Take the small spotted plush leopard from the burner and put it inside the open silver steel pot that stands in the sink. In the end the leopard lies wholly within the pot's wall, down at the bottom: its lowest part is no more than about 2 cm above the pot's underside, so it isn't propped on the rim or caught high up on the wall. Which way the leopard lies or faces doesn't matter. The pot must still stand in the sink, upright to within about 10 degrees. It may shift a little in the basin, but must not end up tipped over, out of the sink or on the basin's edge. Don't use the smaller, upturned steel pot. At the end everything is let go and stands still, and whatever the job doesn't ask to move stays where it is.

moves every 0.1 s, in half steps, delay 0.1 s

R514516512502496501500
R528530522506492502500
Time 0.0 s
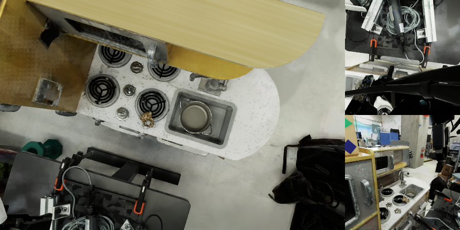C588 R424614205503597477401507515084e411510106

R552558543510486502500
R574580556514482503500
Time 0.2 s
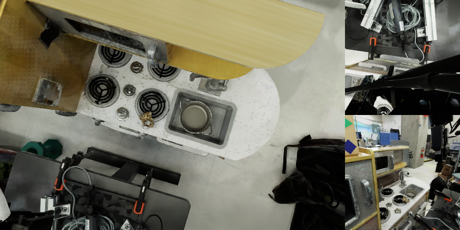C588 R426616208503598480401506513084e411510109

R591600568516476504500
R602614574517474505500
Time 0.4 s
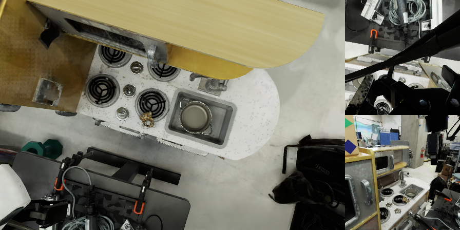C588 R432623212503599484400504508084e413509113

R604622579517472505500
R603626581517470505500
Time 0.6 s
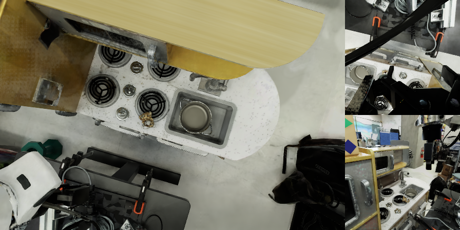C588 R439631218502599490400502502084e416508121

R600628582517470505500
R600630584517470505500
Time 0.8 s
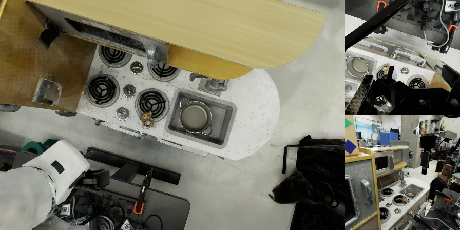C588 R446641223501600495400501494084e420508131

R596632589517470505500
R594634592519470506500
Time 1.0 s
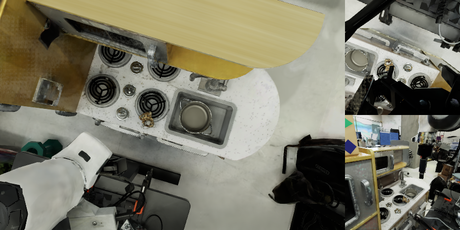C588 R453650228500600500401500487084e424510142

R590638593519472506500
R587640589519472506500
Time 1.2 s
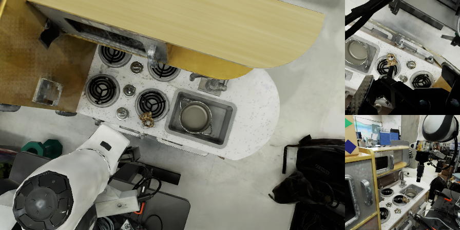C588 R459659234498600505402500480084e428514153

R574636584517474505500
R563630580517476505500
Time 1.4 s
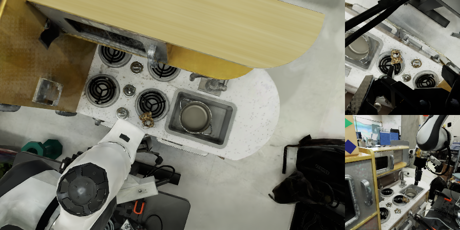C588 R465669238497600509404499473084e434519162

R547618571514482503500
R536608565512486503500
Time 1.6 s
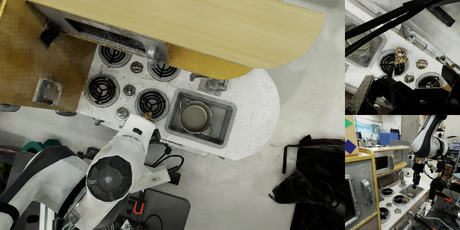C588 R469678242495599512405499468084e440525170

R524590553509492504500
R515576547507496503500
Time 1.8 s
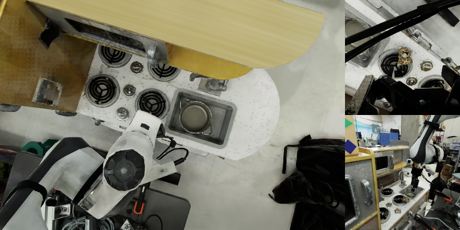C588 R470685245494599513406499465084e445531174

R510558539506498502500
R509542532
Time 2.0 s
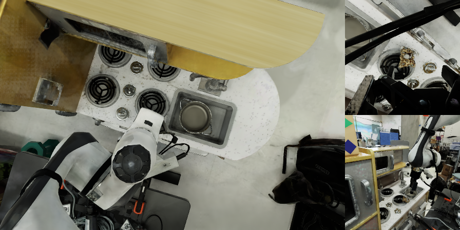C588 R471690247494599514407499464084e448535177

R507524525
R507512520
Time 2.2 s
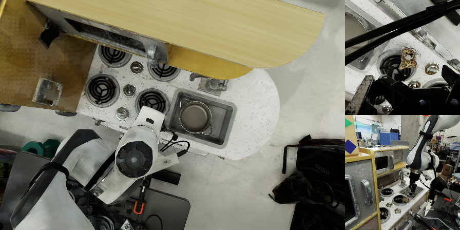C588 R471693248493599514407499464084e449537179

R507504516
R507500514
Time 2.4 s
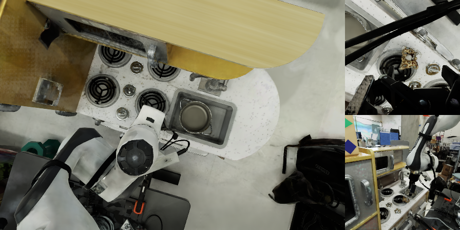C588 R471693248493599514407499464084e449538180

R505500513
R506500511
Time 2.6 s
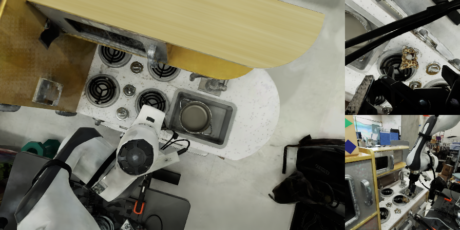C588 R471693249493599514407499464084e450538180

R504502510
R502502505
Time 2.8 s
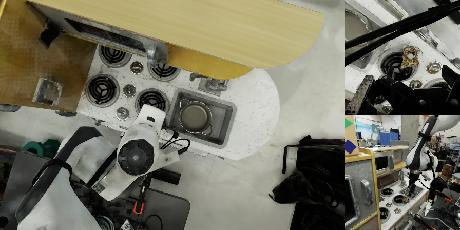C588 R472693249493599515407499464084e450538180

R501504503
hold
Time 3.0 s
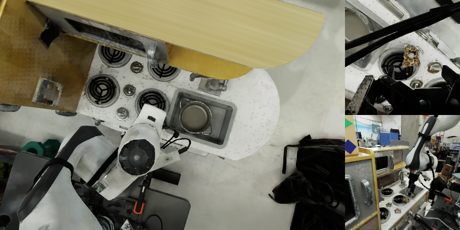C588 R472693250493599516407499464084e450538180

hold
hold
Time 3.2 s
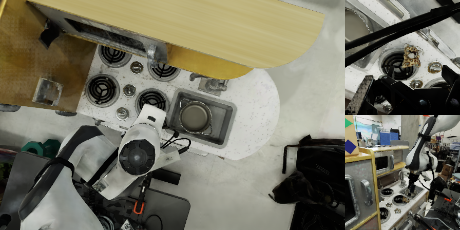C588 R472694250493599516407499464084e450539180

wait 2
R501520509
R501542520
R499564523
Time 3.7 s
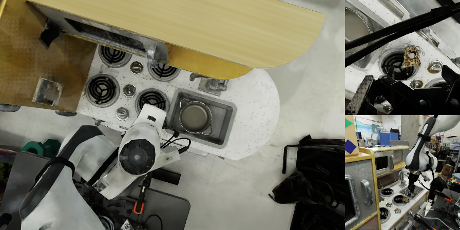C588 R472695250493599516407499464084e451540181

R499576523
R499566519499500497500
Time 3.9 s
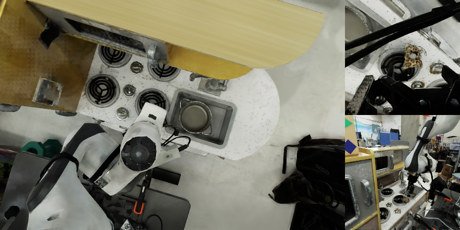C588 R472699252493598516406499465084e452544183

R498560516
R498548514
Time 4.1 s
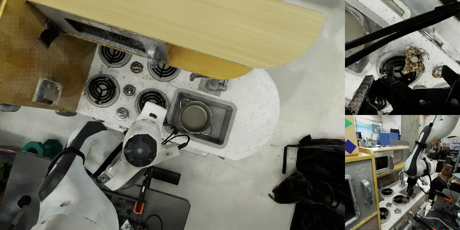C588 R471704252493598516406499465084e453547185

R501540513
R502530512
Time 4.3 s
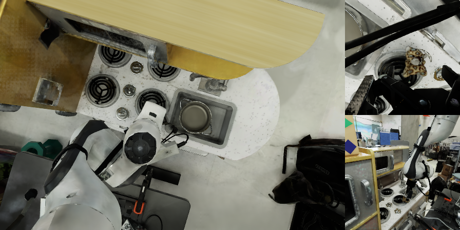C588 R471707253493598516406499465084e454550187

R503524510
R501522507
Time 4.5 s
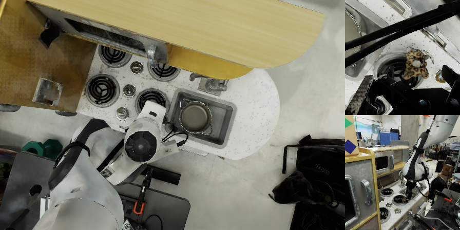C588 R471709254493598516406499465084e454552188

R501522507
R500522504
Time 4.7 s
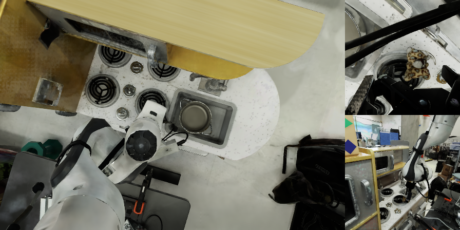C588 R471711254493598516406499465084e455553188

R500522504
R500522504
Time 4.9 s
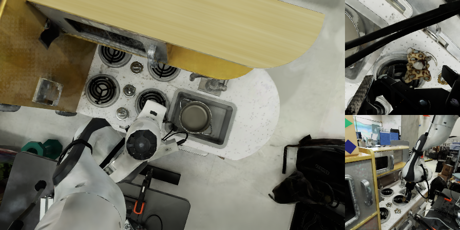C588 R471712254493598516406499465084e455554189

R500516504499498497460
R500510504499498497460
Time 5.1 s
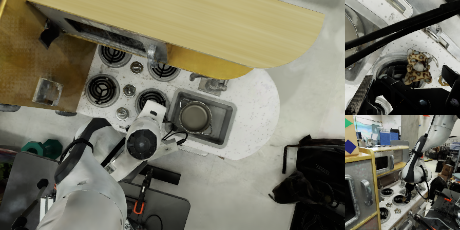C588 R471713254493598516406499465081e455556189

R501506503499498497460
R501502503499498497460
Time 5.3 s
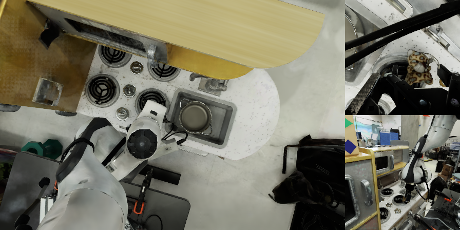C588 R471714255493598516406499466063e455556189

R501502503499498497460
R500502500499498497460
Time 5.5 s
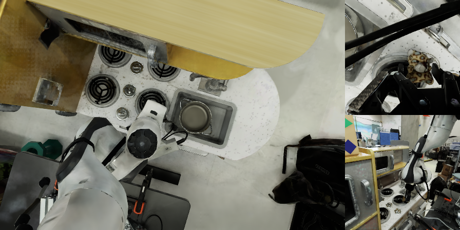C588 R471714255493598516406499465045e455556190

R500502500499498497460
R503502497499500497464
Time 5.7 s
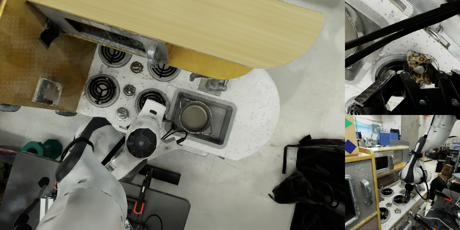C588 R471714255493598516407499464027e455556190

R503502497499502497473
R503502497498502499473
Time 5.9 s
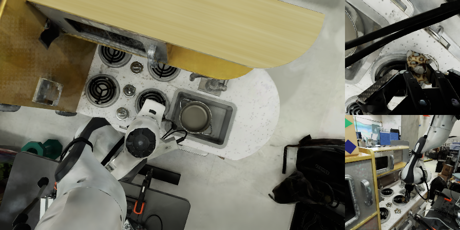C588 R471714255494598516407500464027e455556190

R502500496500502500473
R501500498
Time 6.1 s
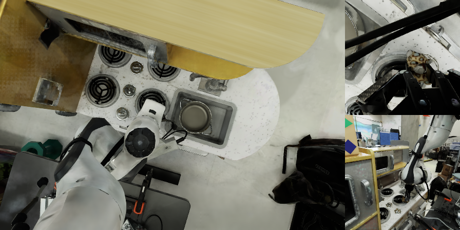C588 R471714255494599516407500464027e454556190

hold
hold
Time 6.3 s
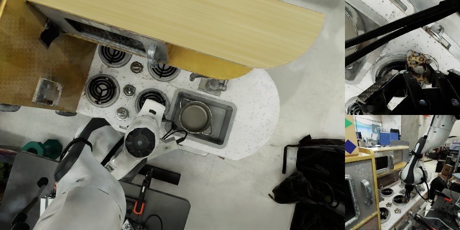C588 R471714255494599516406500465027e454556190

hold
hold
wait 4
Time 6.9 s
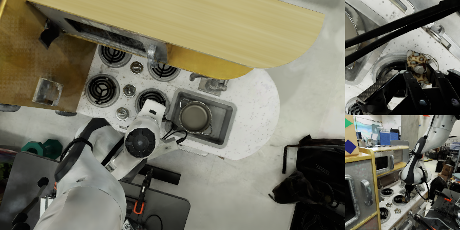C588 R471714255494599516406500465027e454556190

R502484496
R504468495
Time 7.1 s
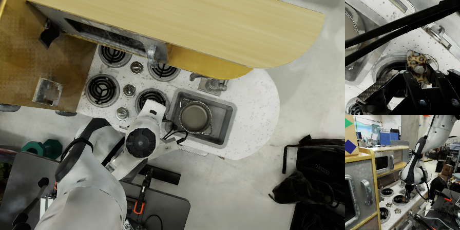C588 R472714255494599516406500465027e455556190

R528444494
R550420494
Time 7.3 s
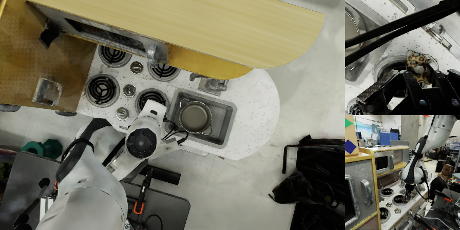C588 R473713255495598517406501465027e455556189

R581414497
R604416495500496504490
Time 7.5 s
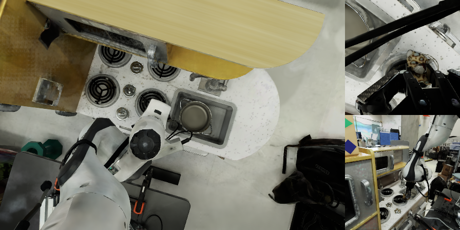C588 R479708256496598518406502466027e457553187

R624436499500496506490
R634458505501494507490
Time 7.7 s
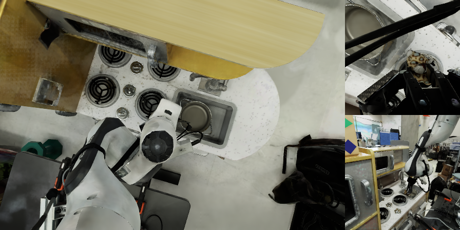C588 R489703256496598519406502467027e460551183

R626486515501494507490
R616506524503494508490
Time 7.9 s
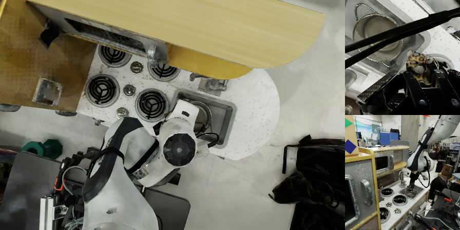C588 R500700255496598519406502467027e464551180

R592532529503492508490
R575548533503492508490
